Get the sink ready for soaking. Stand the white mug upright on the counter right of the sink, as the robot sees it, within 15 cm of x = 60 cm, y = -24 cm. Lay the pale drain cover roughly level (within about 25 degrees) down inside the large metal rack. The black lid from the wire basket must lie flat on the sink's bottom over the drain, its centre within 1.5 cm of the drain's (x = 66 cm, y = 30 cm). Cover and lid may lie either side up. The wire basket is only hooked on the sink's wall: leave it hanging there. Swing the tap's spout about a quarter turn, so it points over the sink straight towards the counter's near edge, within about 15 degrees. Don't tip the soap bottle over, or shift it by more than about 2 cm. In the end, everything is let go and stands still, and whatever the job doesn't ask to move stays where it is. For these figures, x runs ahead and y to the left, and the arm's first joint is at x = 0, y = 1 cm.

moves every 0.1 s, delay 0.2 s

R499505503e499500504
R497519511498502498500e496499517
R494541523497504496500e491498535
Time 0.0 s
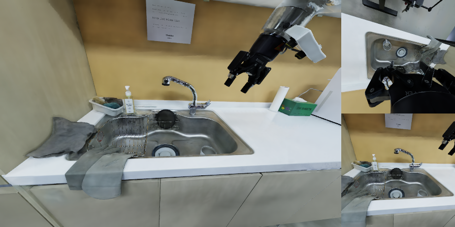C527 R560525346467594509409471469088e599449224

R490567535495507493500e485500556
R486593543494509490500e477504576
R484615546493509487500e469511590
R484629543493509485500e462520597
R489595532495506489500e470519573
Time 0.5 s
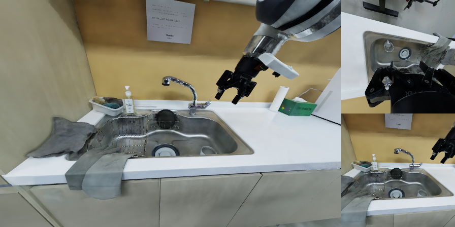C527 R557548355474597505406476478088e594450238

R490596528496506488500e466526571
R492595524498505487500e463532566
R494602519499505486500e459539564
R495603513499504487500e458543560
R497590509500503488500e462541551
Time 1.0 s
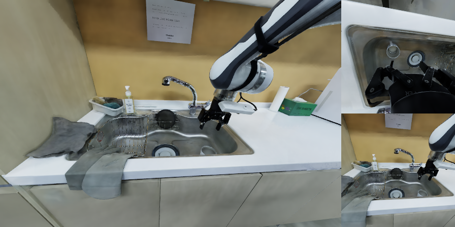C527 R553588361489599500402489485088e583458264

R499564509501502491500e472532536
R500533510502501494500e483520520
R501511511502501497500
R501498511
R501494509
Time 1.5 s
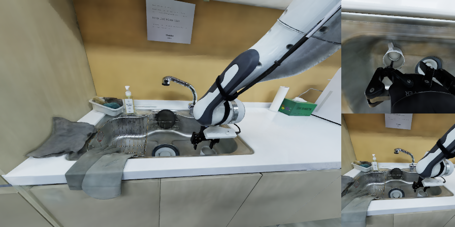C527 R552613361499600498401499487088e573468277

R501495507
R501496504
R501497503
hold
hold
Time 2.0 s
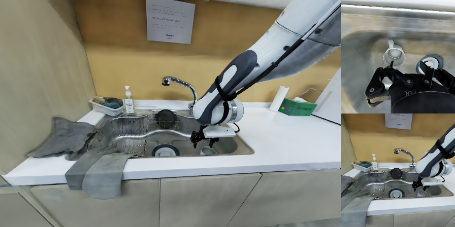C527 R552612364500600500401500488088e572469278

hold
hold
hold
R501512497496500500469
R502523495493500499469
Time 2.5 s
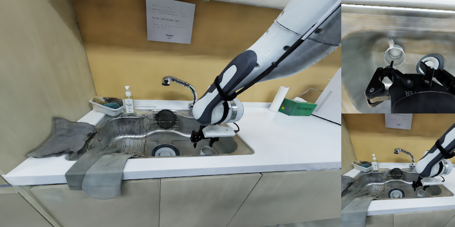C527 R552612364500600500401500488088e572469278

R502533495491500499460
R502538497491500499460
R500536499493500500470
R499531500495500501480
R497521501496500502460
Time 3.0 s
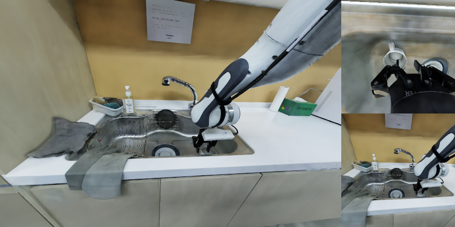C527 R554620361503600493401502488046e570473282

R496512501497500503464
R495506502498500504465
R495503501498500504475
R495503500498500504484
R496503499498500503493
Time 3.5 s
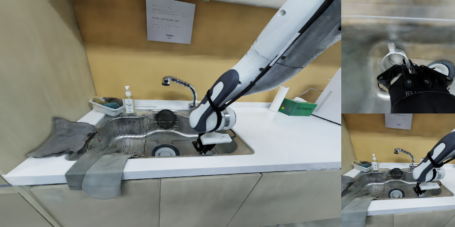C527 R554624362504600492401503487007e569477285

R497503499498499503494
R497504499499499502494
R498504499
R498504498
R499504498
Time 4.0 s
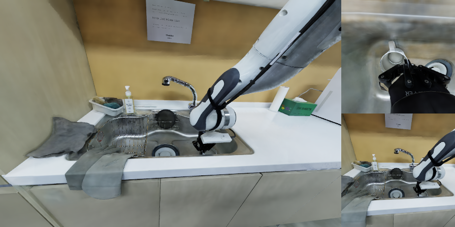C527 R553624362501600491401500488006e570477285

R499504498
R499492499
R500480501
R499461503502500500494
R500442505505500500494
R502424506507500501494
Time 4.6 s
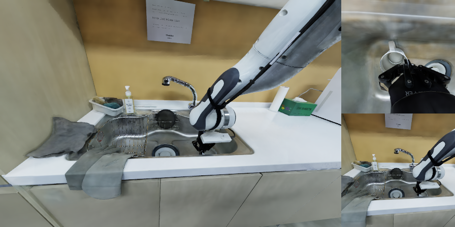C527 R553624362501600490401500487006e571475284

R505412504508501500494
R509429498506501499494
R514430494505501498494
R519432492504501498494
R524428494504502497494
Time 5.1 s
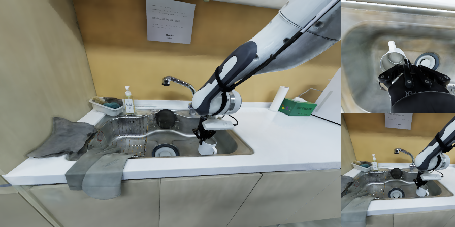C527 R551603367498600497401497486006e575467276

R528422495503502497494
R530419495503502498494
R530419494502503498494
R523438494502502498494
R517458495502502498494
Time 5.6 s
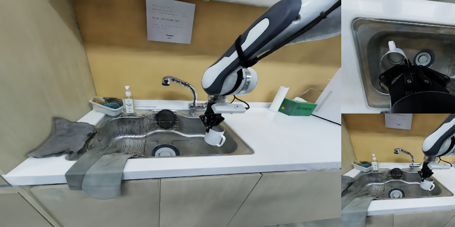C527 R558581368498600498401498486006e581459267

R512477496502502497494
R510487496501501497494
R510490496501502497494
R509490497502502497494
R508490498502502498494
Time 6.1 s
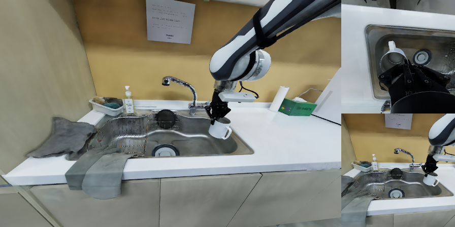C527 R561573367498600498401498486006e584456261

R504491497
R501493496
R499496496
R499499497
hold
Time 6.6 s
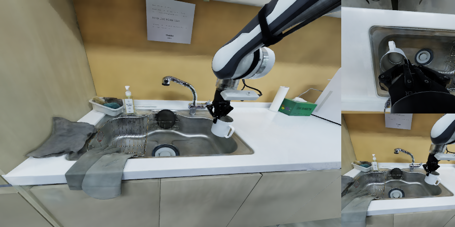C527 R563570366500600500401500488006e585455259

hold
R500502502
R500501502
R500501502
R500501502
R500501502
R500501502
R500501502
R500501502
R514500506
R529500509
R542499512
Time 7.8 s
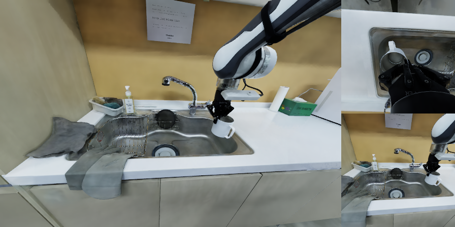C527 R563570366500600500401500488006e586455259

R538499511
R539499511
R539499511
R542499513
R534499512
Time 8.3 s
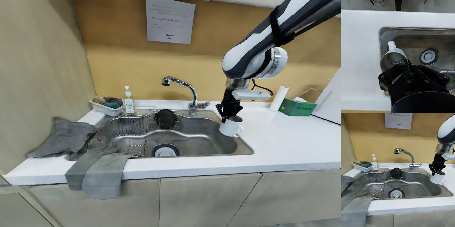C527 R577570368501600500401501490006e588455259

R536499513
R537499513
R541499515
R533499513
R534499513498498502494
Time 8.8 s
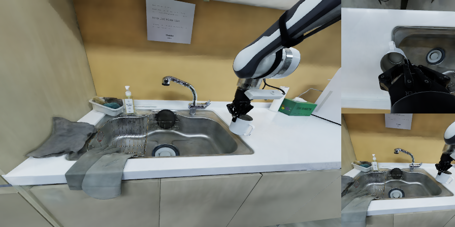C527 R593569372502600501401502489006e590455261

R535500513498498502494
R540499514499498502494
R533500513499498502494
R535502513499498502494
R536504513499498503494
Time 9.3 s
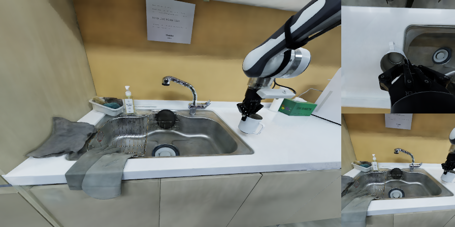C527 R609569375502600501401502489006e592457265

R537506514499498503494
R528514512499498503494
R516522509499498502494
R504523508499498502494
R499521508
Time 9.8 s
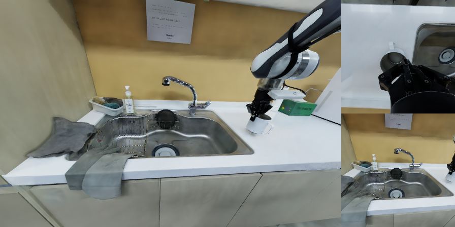C527 R620572377502600500401502489006e593459268

R498513510501498502525
R498507510502498502525
R498504509502498502524
R498505508502498502515
R498505507502498502505
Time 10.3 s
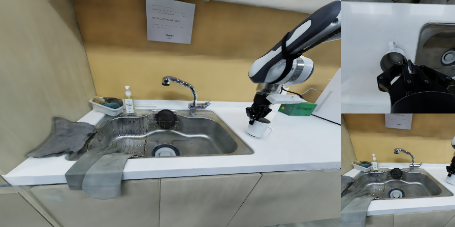C527 R620575377502600499401502489029e593461271

R497505507501498502500
R498505506
R499504505
R501503503
R502501502
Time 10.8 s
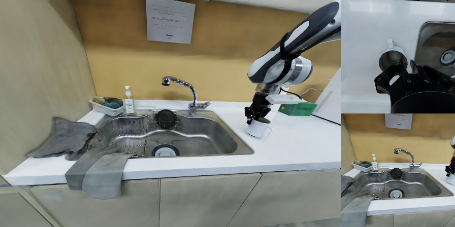C527 R619576378501600499401500488031e593461272

hold
hold
R499485499
R498472499
R498449499
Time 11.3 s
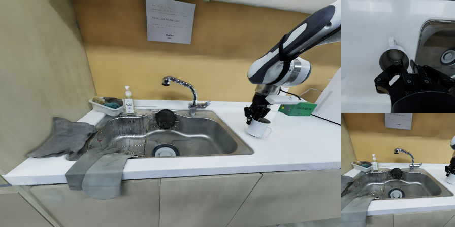C527 R620577379500600500401500487031e593461272

R498430496
R500441493
R502460490
R503482487497502499500
R503496487497502498500
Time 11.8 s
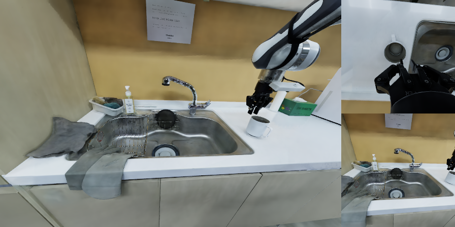C527 R619559383498600503401499485031e594459269

R503500488497502498500
R502500490497502498500
R501499492
R499498495
R498498497
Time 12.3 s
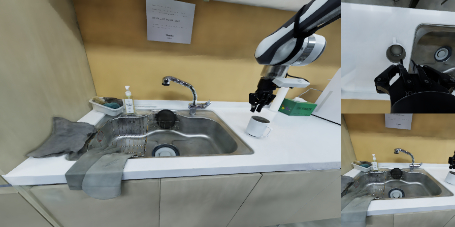C527 R620559380500600500401500487031e595458268

R497498498
R498498498
R499499499
hold
hold
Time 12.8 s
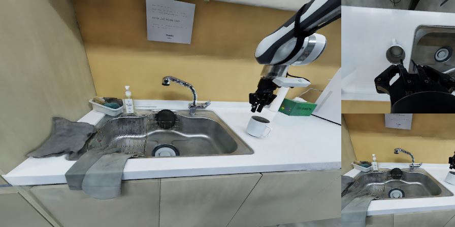C527 R619558379500600499401500487031e594458267

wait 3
R493498513503499499500e498502503
R473490543509497496500e492507513
R438479586519493494500e483515526
R393466627530490493500e473526540
R409476606524492495500e477525539
R379472614528491499500e472535547
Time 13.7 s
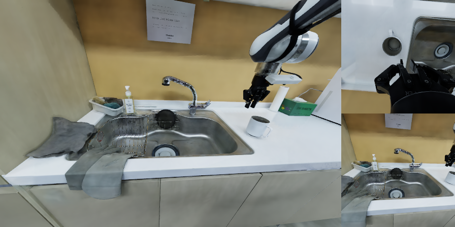C527 R601550399504598518402507481031e591460270

R421485581519494500500e481529539
R386471592526492506500e477538544
R419479568519495505500e484531535
R382465573524493511500e478538538
R417476554517496509500e484531531
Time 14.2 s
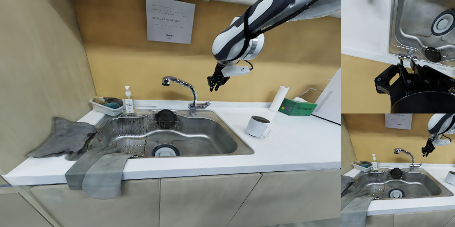C527 R563539424499590544404511474031e583467278

R395465554521494514500e480537533
R395463547520495516500e481538532
R411467539518496516500e483535528
R444481529511498511500e489529523
R478494524506500507500
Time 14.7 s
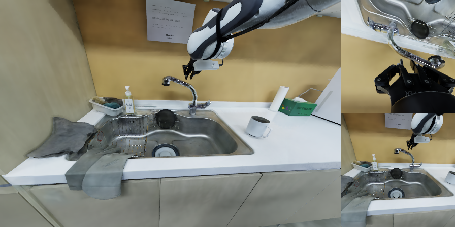C527 R521524438480575564406503467031e576474286

R498501521503501503500
R504503518503501503500
R505504515502501502500
R504504514
R503504511
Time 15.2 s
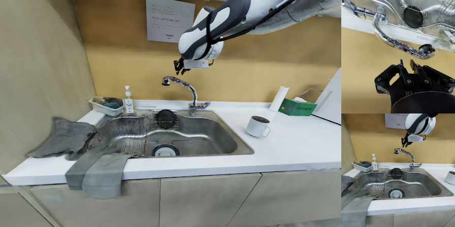C527 R518522441478572566406501467031e574478288

R501503508
R499502504
hold
R499499499
R500498498
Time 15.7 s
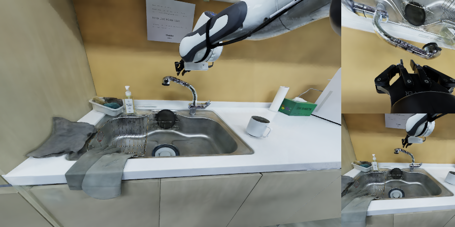C527 R518524444477571567406500467031e575481291

R501499498
R501500498
R501500498
R501500498
R501500497
R501500498
R501500497
R498509506499500500483
R495518514499500500483
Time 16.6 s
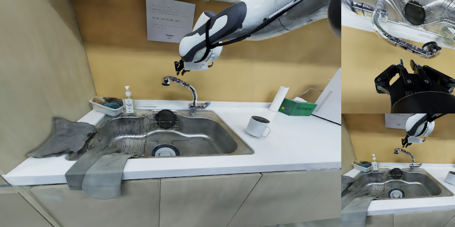C527 R518523444477571567406500467031e574482291

R492526517499499500472
R489531518499498499482
R490528505498497499486
R491521492497495499492
R495513478496492498500
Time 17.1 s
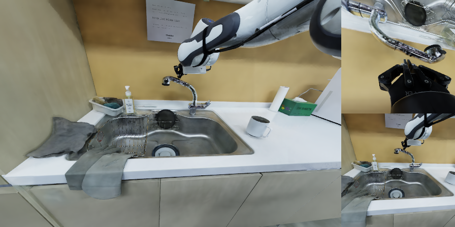C527 R516532446477572565406499467000e574484293

R499509466495490497500
R506510454492487496500
R511512444490485495500
R512512448491487495500
R518513445490486494500
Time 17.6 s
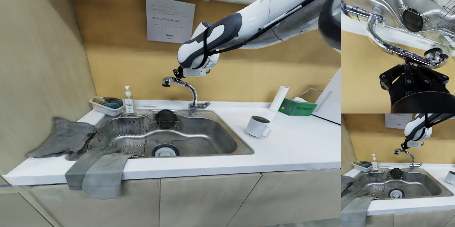C527 R516534440472575560409500459000e576481292

R522514442488485493500
R522514448489487494500
R528514448489486494500
R533514449489485493500
R531513455490487494500
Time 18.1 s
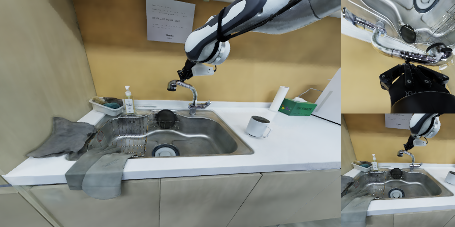C527 R521535427469581550416501446000e583472285

R536513457489486493500
R541513459489485492500
R537512464490487494500
R541512468491487494500
R544513470491486493500
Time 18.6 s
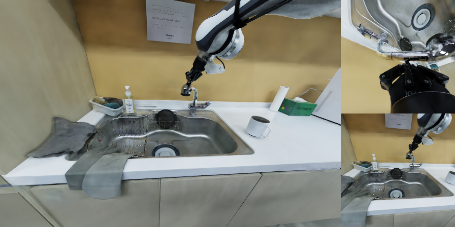C527 R532536416470588536425501434000e588467280

R541512474492486494500
R536511478492488495500
R531509482494490496500
R528507485494491497500
R506503485496493498514
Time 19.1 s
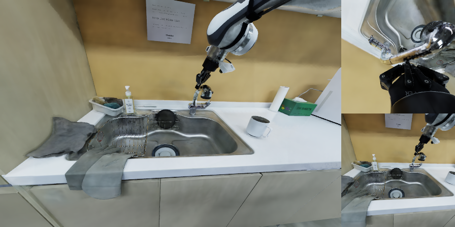C527 R544539410473593526434501425000e591465277

R486500485496496498505
R481498488498497499500
R471497486498500499515
R464496484498503498521
R458495482497505498518
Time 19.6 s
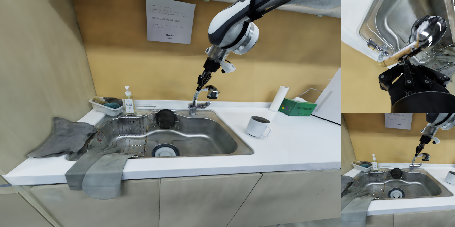C527 R542540406473594521438500422008e591464277

R468495485498504498509
R468495485498505498521
R468495485497506498521
R463495483497507498518
R471496486497505498509
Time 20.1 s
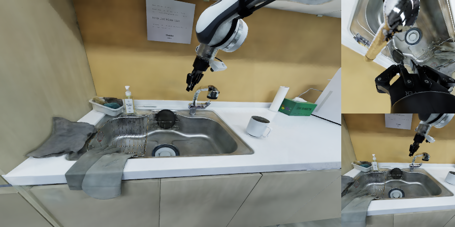C527 R528539401477595521433500425038e586464276

R469495487497505498521
R467495487497506498521
R464495487497506498518
R470496491498505498508
R473498493498504498521
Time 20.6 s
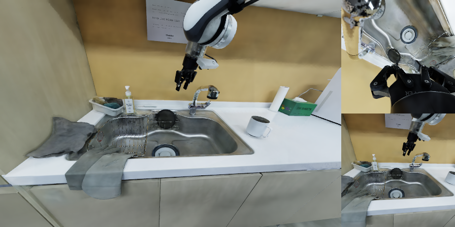C527 R513538395480596520428500430068e582464275

R477499496498504498521
R479500498498504499520
R481501499498503499511
R483501500498503499500
R486501500498502499500
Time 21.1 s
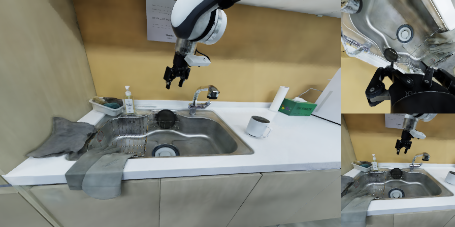C527 R506537391482596520426500433088e579465275

R488501501498502499500
R489500501
R489500501498502499500
R489500500
R491501501
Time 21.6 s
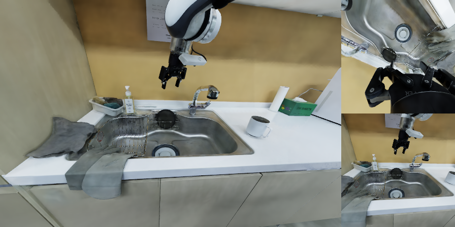C527 R502537390483597519425500434088e577466276

R494501502
R496501503
R498501503
R498501503
R497501502
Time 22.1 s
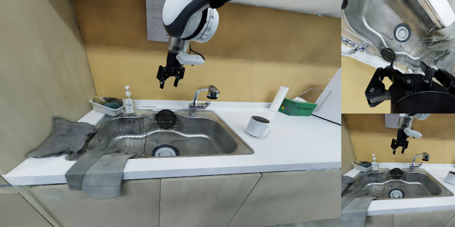C527 R500537390484597519424500435088e576467276

R497501501
R498501501
hold
hold
hold
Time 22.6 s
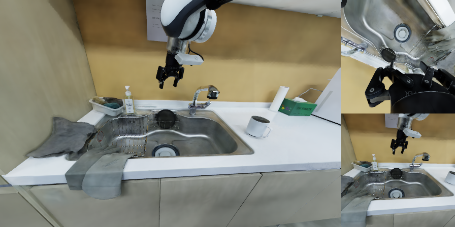C527 R499537391484597518424500435088e575468278

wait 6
R499508500e499501501
R495530504e496507508
R489564508498499502500e491517517
R484604511498499503500e485530527
R482639512499499503500e479542535
R486611509500498503500e483535527
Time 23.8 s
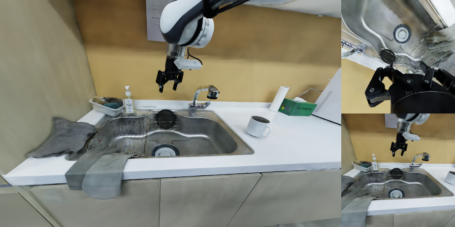C527 R498549392484598516423498436088e573472281

R490622503500498502500e480541528
R496628495501497501500e478545525
R504642486502497500500e475551524
R504607488502497500500e481539517
R510606483503497500500e481541515
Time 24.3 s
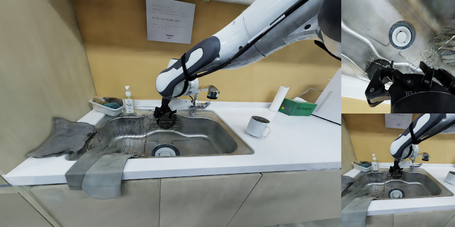C527 R496605390485598512423496436088e565488292

R514594481504496499500e483538511
R518584480504496499500e485534508
R515565482504496499500e488526505
R509537490503497500500e493515503
R503513497503498500500
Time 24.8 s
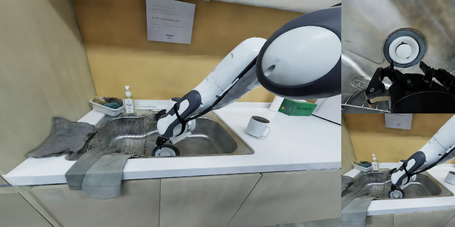C527 R501638383487598513425498434088e559501296

R500498501503498501500
R499494503503498501500
R499494502502498501500
R500495501502498501500
R500496500
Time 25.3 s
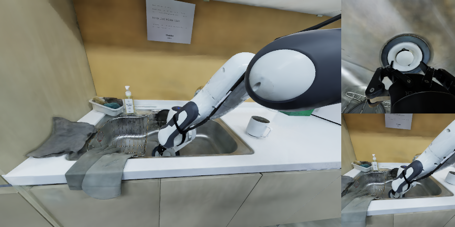C527 R502642382487598514425500434088e558505297

R501497499
R502499497
R502500496
R502500497
R501500498
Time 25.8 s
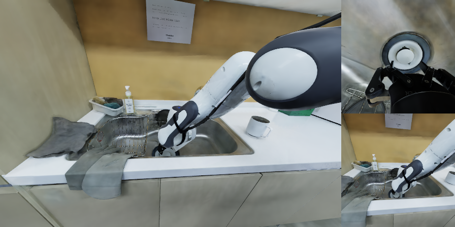C527 R502641382486598515426500433088e558504297

hold
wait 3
R498511502
R497521503
R496531504
R494539507
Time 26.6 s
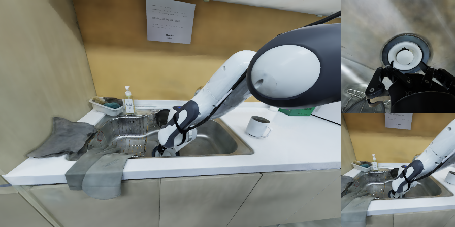C527 R502641382486598515426500433088e558505297

R492537510
R491532512
R491526513
R491522513
R493517512501500501460
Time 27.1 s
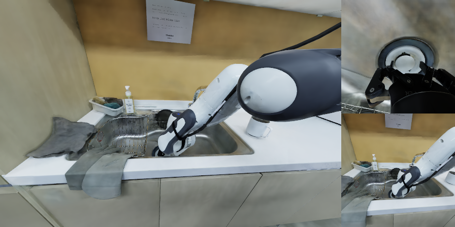C527 R502651381487598514426500433088e556511298

R494513510501500501460
R495510509501500501460
R495508508501500501460
R496508507501500501460
R496508507501500501460
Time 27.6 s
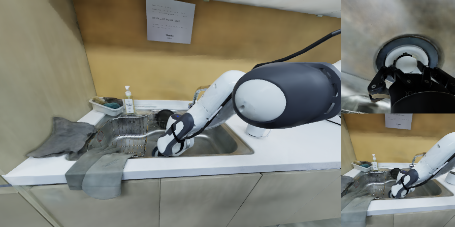C527 R501653382487598514426500433074e556514299

R496508507501500500460
R496508507
R496508507
R496508507
R496508507
R496499507
R496491507
R495475506
R495459506
R494438506
R494420506
R495429506
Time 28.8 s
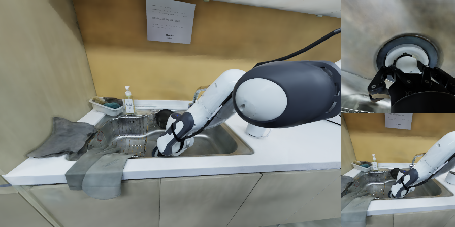C527 R501650382487598514426500432074e556511298

R494425505
R498429495
R498431488498501500490
R497428486
R494426486498501500490
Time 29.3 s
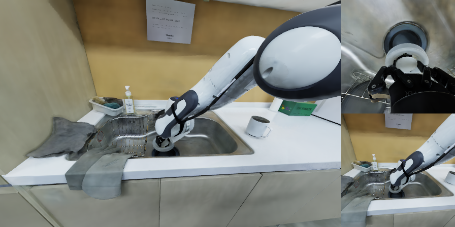C527 R496622388484597519427501432074e558496293

R491426485498501500490
R488426485498501501490
R486428486499501501490
R492449486
R499470486497502500490
